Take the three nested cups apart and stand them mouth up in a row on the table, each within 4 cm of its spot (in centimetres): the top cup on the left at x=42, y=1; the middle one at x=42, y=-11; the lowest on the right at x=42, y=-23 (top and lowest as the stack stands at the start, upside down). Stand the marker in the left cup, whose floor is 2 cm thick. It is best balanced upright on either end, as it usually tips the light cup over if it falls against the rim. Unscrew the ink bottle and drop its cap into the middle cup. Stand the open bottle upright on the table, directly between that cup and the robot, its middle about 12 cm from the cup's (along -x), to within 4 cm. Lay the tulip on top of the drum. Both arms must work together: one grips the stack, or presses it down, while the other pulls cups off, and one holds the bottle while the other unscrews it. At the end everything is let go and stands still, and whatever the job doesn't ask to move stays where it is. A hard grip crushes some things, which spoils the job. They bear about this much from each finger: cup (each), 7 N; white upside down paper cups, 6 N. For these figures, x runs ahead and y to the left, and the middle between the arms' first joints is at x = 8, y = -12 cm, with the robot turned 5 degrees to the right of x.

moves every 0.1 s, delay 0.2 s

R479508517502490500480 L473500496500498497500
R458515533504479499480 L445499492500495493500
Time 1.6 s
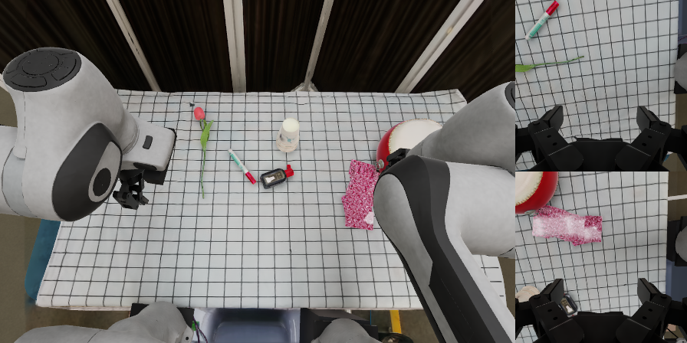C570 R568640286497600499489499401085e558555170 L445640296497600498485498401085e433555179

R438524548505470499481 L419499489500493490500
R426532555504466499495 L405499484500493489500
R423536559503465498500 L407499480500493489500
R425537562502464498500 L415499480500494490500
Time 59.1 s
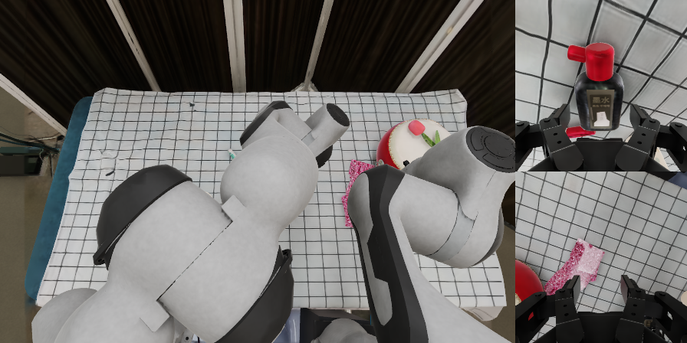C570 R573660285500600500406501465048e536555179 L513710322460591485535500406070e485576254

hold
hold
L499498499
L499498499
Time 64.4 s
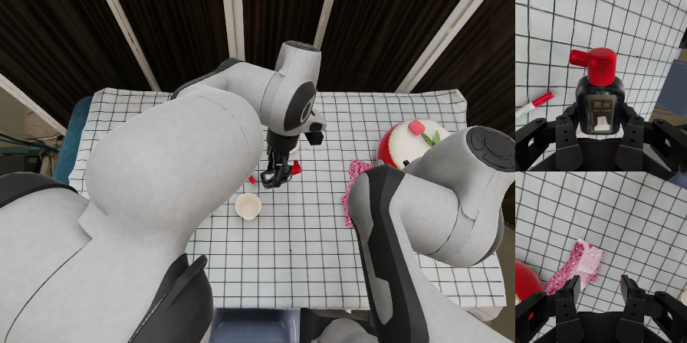C570 R573660285500600500406500466048e536555179 L512675309496587452515453413046e464559247

L476496438501496445490
L477496438509491447490
R473502493500501500500 L476497438519486452490
R446505487500502500500 L475496437524482456490
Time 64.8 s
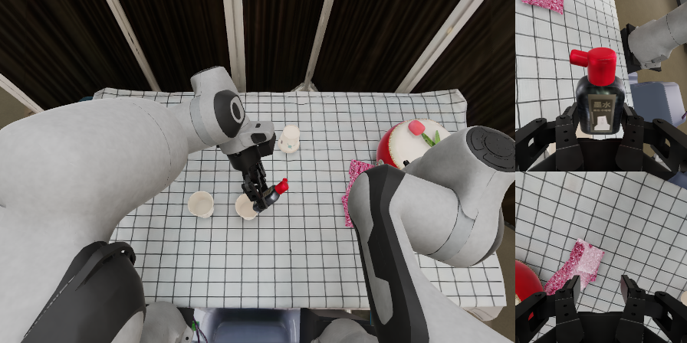C570 R573660285500600500406500466048e536555179 L506674291549564441477444420046e449553242

R420507480501503500500 L475500441529480465490
R405507475502503499500e491530444 L476504444531478472490
R405506469503504498500e492533439 L480515454527480482490
R411506466504504497500 L483525462523483489490
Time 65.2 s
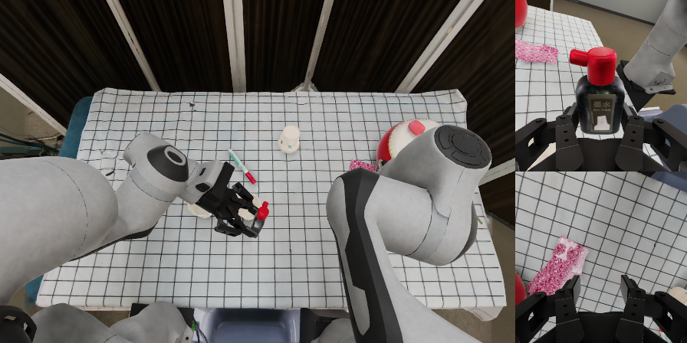C570 R559662284498600497406497467048e537556176 L501674278580548464474474407046e438549230

R418506466505505497500 L487540476515489495490
R420507468505505497500 L490554488508494499490
R421507470504505498500 L492564497503498502490
R419506473504505499500 L494574500499500503490
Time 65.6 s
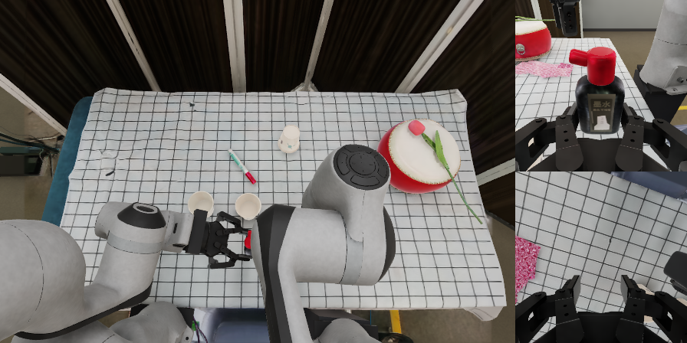C570 R525664275499600497405499470048e537561166 L498681266591540491490502401046e434548225

R425509478504505500500 L496571501497502503490
R432514482503505500500 L497565500496503504490
R455525488502504500500 L498551499496504503490
R473535494501503501500 L500537498497503502490
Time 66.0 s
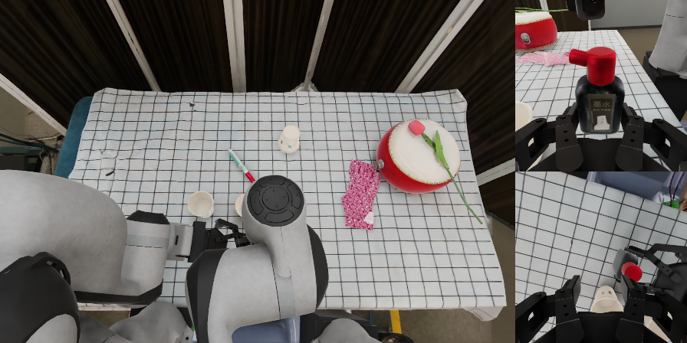C570 R504666268501600499404501473048e538563162 L496693266591540495492504400046e443552241

R489533498500502502500 L500523498498502502490
R498528501499503502500 L501515497
R503519502499503502500 L501509496
R505513502500503502500 L501508496
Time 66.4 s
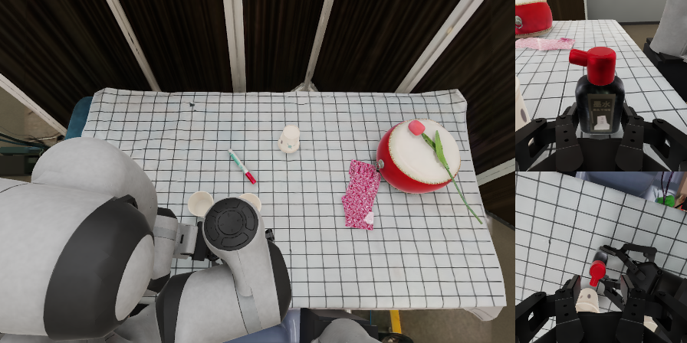C570 R494674265502600501404502473048e536563164 L496703267591542493491502400046e451559254

R505509502 L500508495
R505507501 L500508495
R505506501 L500508496
R505506501 L500507496
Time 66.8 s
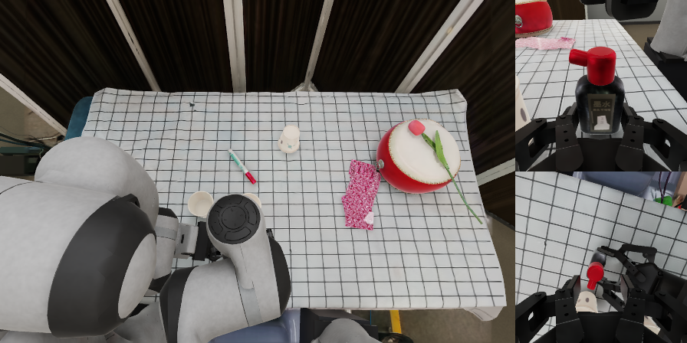C570 R494675265501600499403501474048e535561167 L496703267591542493491502400046e451559255

R506506501 L500506498
R505505500 L500504500
R504502501
R502500501
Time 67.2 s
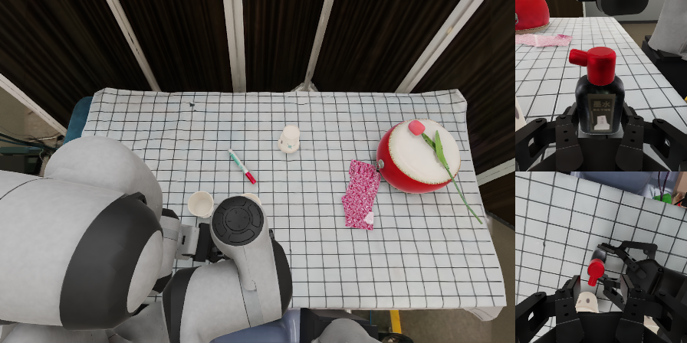C570 R495677265500600500403500476048e535561167 L496705266590543491490501401046e452560256

R501498501
R500498501
R500498501
R500498501
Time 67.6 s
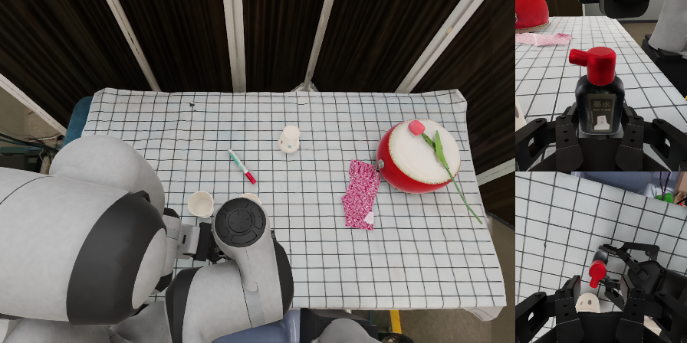C570 R495677265500600500403500476048e535561167 L496705266590543491489501401046e453561257

R500498501
R500498501
R500498501
R500498501
R500498501
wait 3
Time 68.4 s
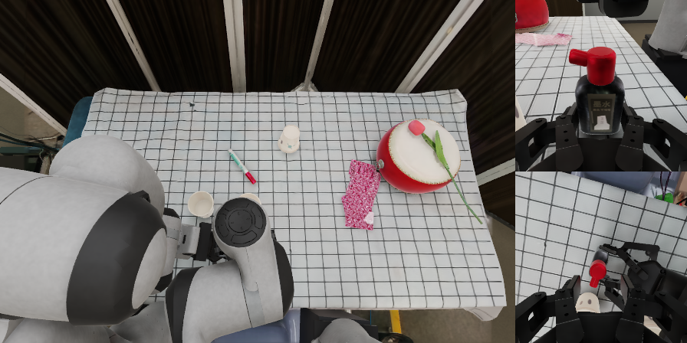C570 R495677265500600501403500476048e535561167 L496705266590543491489501401046e453561257

hold
hold
hold
hold
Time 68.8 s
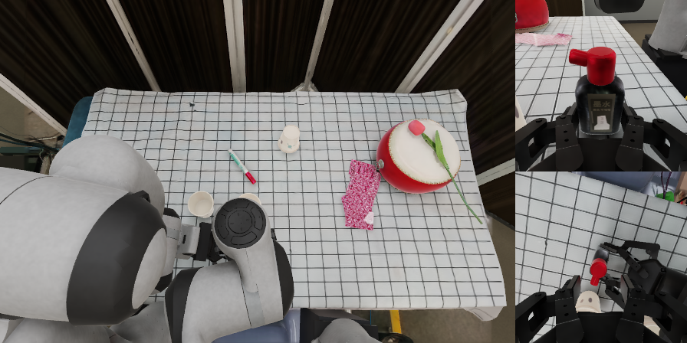C570 R495677266500600501403501476048e535562166 L496705266590543491489501401046e453561257

R502512498
R503523497
R504532498
R504537498
R502533497
R499526496497500502500
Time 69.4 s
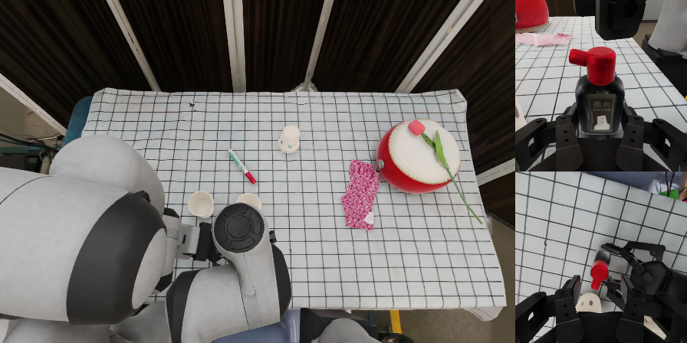C570 R496681266502600503403503476048e532562167 L496705266590543491489501401046e453561257

R496519496496500503500
R495515496496500504500
R494512496496500504500
R494510495497500503500e505489521
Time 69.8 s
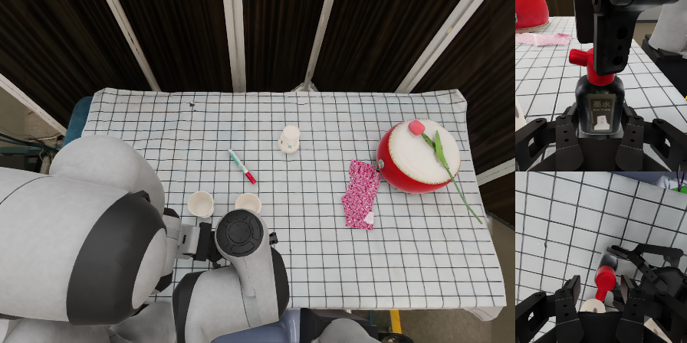C570 R498687266504600504403504476048e530561171 L496705266590543491489501401046e453561257

R494508495497500503460e505490518
R494507495497499503460
R495506496497499503460
R496506497497499503468
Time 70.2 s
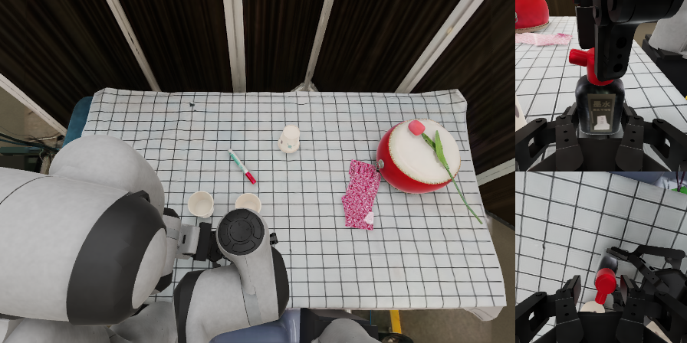C570 R497688266503600503403504476032e530560172 L496705266590543491490501401046e453561257

R499507497497500502476 L500499498
R500507496497500502476 L500499498
R500507496497500502476 L500499497
R500507496497500502490 L500499497
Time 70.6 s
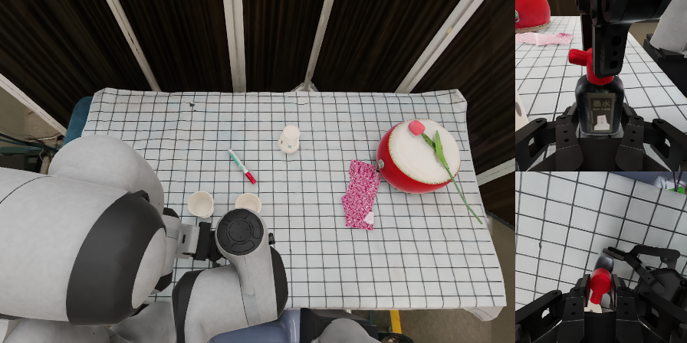C570 R496688266502600503403503476025e530560173 L496705267590543492490501400046e453561256

R500507496497500502490 L501499497
R500507496497500502490 L501499497
R500506496497500501490 L501499497
R500506496497482501490 L501499497
R500506496497464501490 L501499497
R500506496497449501490 L501499497
R500506496497442501490 L501499497
R500506495497438501490 L501499497
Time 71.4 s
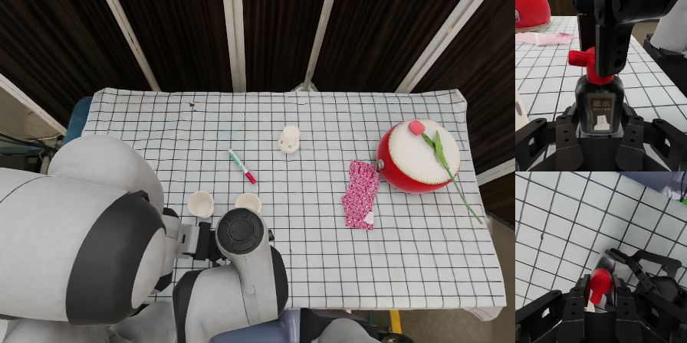C570 R496688266502600503410503456025e531559174 L496705267590543492490501400046e453561256

R500506495498435501490 L501499497
R500505495498432500490 L501499497
R500505496498430500490 L501499498
R500504496499430500490 L501499498
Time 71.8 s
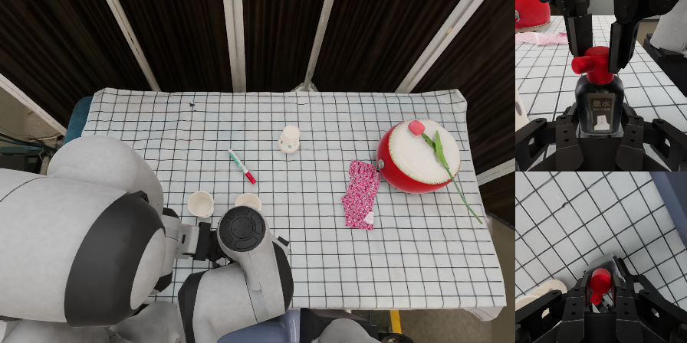C570 R497688266500600502454502411025e536555181 L496705267590543492490501400046e452560256

R500504497499430500490
R501505497499430500490 L501499499
R501506496499429500490 L501499499
R501507496499429499490 L502499499
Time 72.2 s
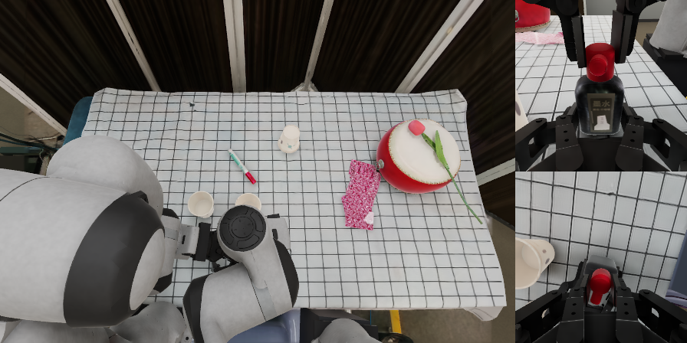C570 R496687266499600502533502406025e542552186 L496705266590543492490501400046e452560256

R501507497499429499490 L501499499
R501507497499429499490
R502506497499429499490
R502506498499430499490
